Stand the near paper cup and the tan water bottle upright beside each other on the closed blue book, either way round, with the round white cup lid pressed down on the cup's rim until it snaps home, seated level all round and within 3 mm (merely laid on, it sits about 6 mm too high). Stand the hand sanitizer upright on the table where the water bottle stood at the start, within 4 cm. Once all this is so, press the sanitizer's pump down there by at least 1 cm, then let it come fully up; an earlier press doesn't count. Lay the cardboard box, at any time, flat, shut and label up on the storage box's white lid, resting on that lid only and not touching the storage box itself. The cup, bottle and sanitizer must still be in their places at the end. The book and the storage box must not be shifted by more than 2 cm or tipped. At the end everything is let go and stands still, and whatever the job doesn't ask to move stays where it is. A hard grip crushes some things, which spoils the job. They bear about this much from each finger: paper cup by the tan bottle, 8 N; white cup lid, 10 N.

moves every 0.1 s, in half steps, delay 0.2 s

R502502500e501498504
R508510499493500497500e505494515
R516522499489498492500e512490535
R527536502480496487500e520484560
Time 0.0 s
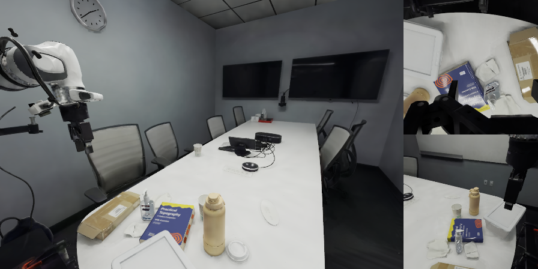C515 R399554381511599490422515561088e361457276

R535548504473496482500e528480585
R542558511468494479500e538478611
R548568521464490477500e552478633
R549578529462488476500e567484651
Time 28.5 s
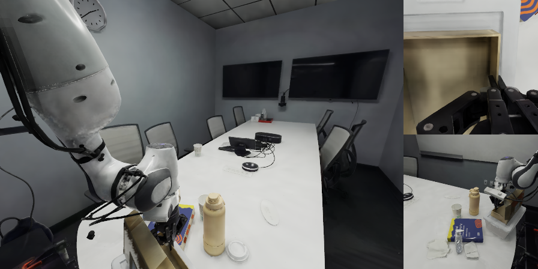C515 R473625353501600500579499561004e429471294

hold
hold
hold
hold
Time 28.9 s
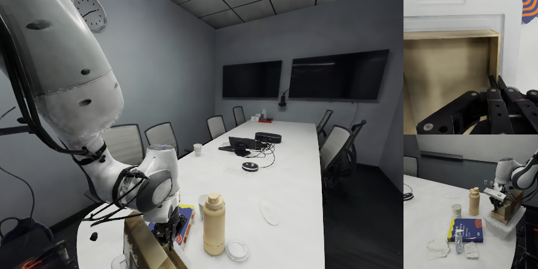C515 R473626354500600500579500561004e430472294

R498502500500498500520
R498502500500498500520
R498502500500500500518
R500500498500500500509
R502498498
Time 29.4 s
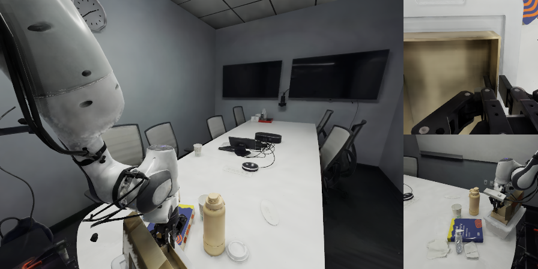C515 R472626354500600500579500562024e431472294

R502496498
R502496498
R502496498
R500496498
R500496498
R500496498
R506448499
R510400500
R509356492498498500475
R498336472492498499475
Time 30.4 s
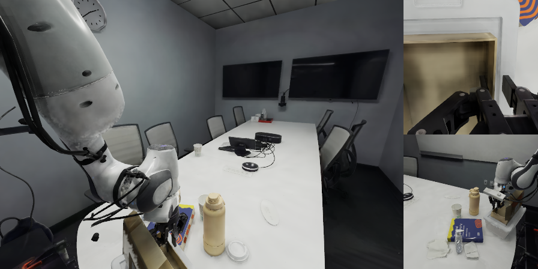C515 R473624356500600502579499561025e429471294

R491354457488496498479
R477396447484496499489
R471446444482496499500e334452640
R472450440480496499500e319476669
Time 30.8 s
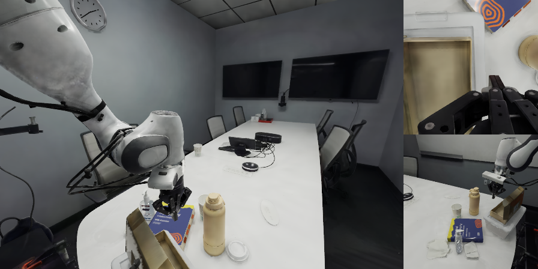C515 R477600360500600508580496560000e411460295

R478452451484496499500
R464428441487496496500
R442414428489496496500
R424436417491496495500
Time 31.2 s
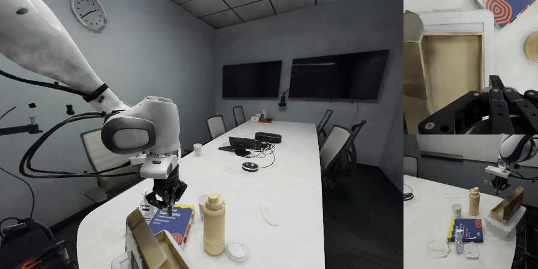C515 R474592355498600504580499560000e390455311

R417460414493496495500
R411486415493496497500
R426500431
R457532456
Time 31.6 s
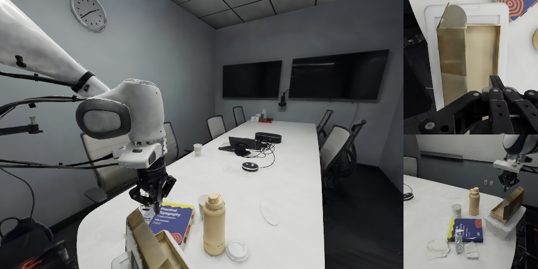C515 R466584346500600501579499561000e367457320

R483560481
R499580496
R521586515505498505500
R538584532505500507500
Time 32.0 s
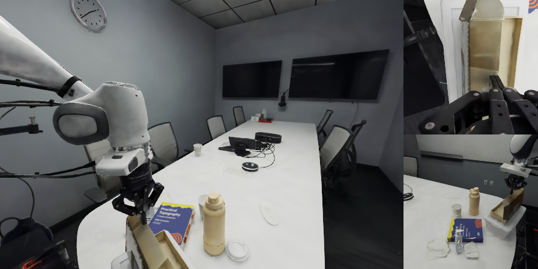C515 R461587339503600498579499562000e360458321

R548578545506502509500
R550580557510502511500
R547562563516502510500
R538558561520504509500e722518306
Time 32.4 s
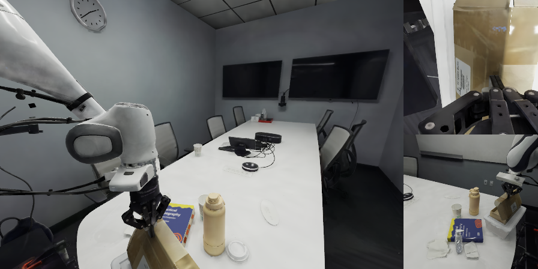C515 R466599340504600492578502563000e380456317

R539564567522506509500e714542320
R528572558520506511500e686554359
R512580549516506514500e658562402
R500572538512506512500
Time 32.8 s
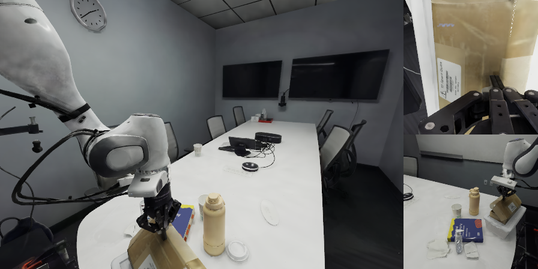C515 R472604344505600494577500564000e400456303

R499556529508504509500
R499540520505502505500
R502530514
R502526510
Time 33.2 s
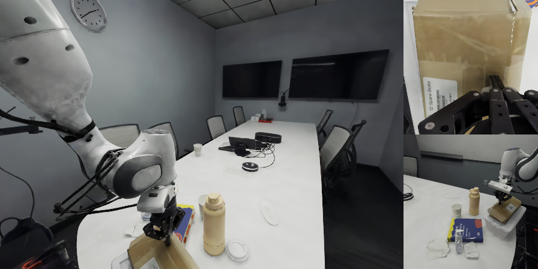C515 R473614348501600499578500562000e417463293

R501526508
R501520508
R499514508
R497514507
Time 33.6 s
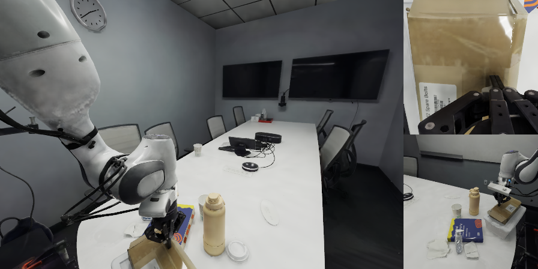C515 R473617348501600499578500563000e421465292

R495514505
R495480505
R495444505
R494412503501502504540
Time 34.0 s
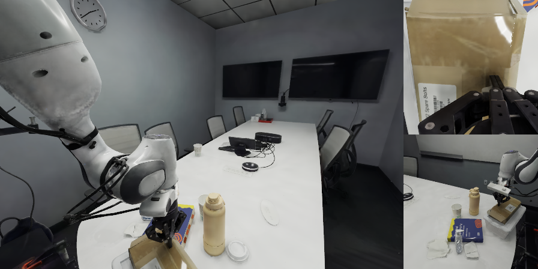C515 R474617349502600500578499562000e420465293

R496388486496498501540
R491416471490496500540
R485454458486496498540
R481490455484496499540
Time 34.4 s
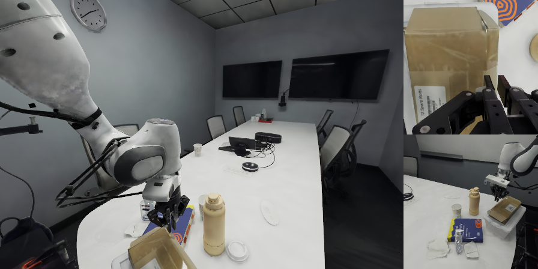C515 R476602355500600507580496560023e412460293

R482502462488496502540
R485504470492496503540
R488502476494498503537
R493500481494498503527
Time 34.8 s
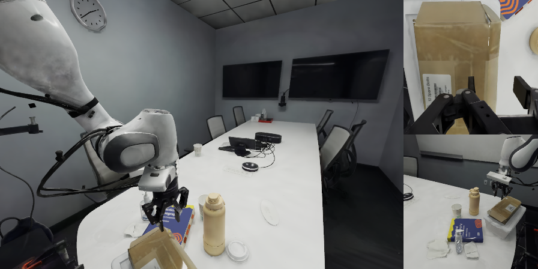C515 R474601352501600502579497561056e404457298

R496500488494498501518
R497498496496498501508
hold
hold
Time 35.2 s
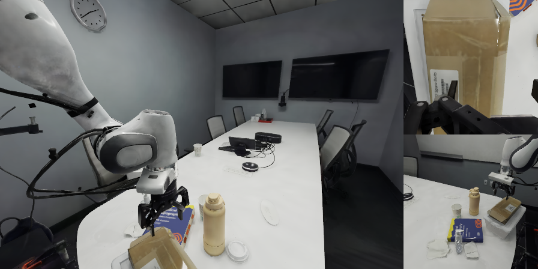C515 R473601349500600500579500562088e403457299

hold
hold
hold
hold
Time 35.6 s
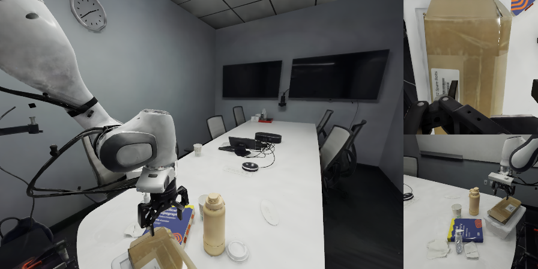C515 R473601349500600499578500562088e402456300

R505498505502502500500e504502497
R512494512504506499500e507502495
R524486524506510501500e513504494
R537478539508516501500e521506493
R547470553511522502500e531510491
R553468564511528504500e541514491
R558470572511534506500e551518492
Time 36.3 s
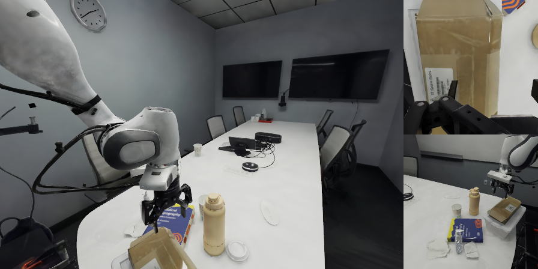C515 R478598352501600502581498558088e403457300

R561474575512538510500e560524496
R563482577512542512500e567528503
R565490575508544515500e573534515
R566500572506544515500e577538524
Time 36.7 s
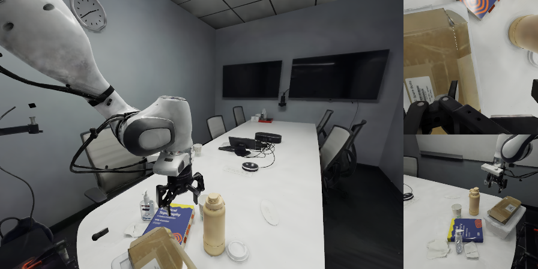C515 R486593360502600506588496546088e407458301

R566510570502544514500e577542536
R563516567498544514500e573544549
R563522563494542513500e566546560
R560524561492540511500e559548567
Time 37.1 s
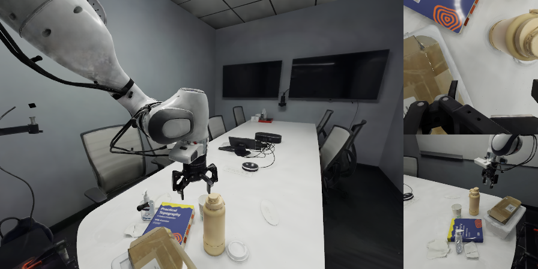C515 R495588369499600509596498528088e413461305

R558524558489538508500e550548573
R555524552488536504500e542546574
R550522547486532502500e534544574
R545520541486528500500e528540571
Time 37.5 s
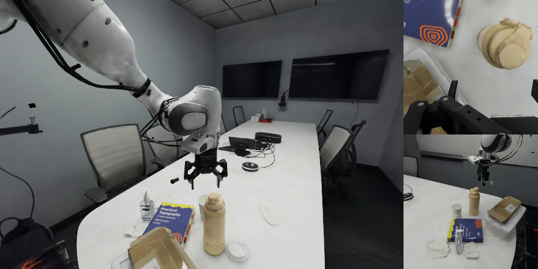C515 R504587379498600507600501508088e418466314

R540520534488524500500e522538563
R533522527490520500500e519534554
R525526514490516500500e517528542
R519530503490512502500e517524530
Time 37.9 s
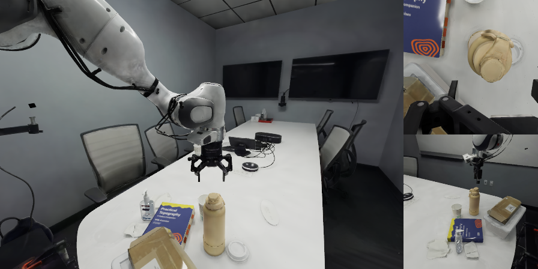C515 R509585386500600504600500499088e420469321

R514532496492510501500
R511532492492508501500
R509534491492508501500
R507534493492508503500
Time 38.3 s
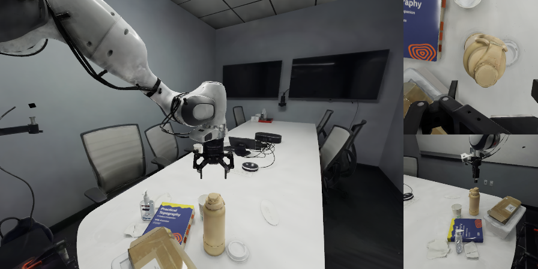C515 R511584388501600503600499496088e420470324

R505534493492508503500
R505530495494506501500
R506520497
R506508497
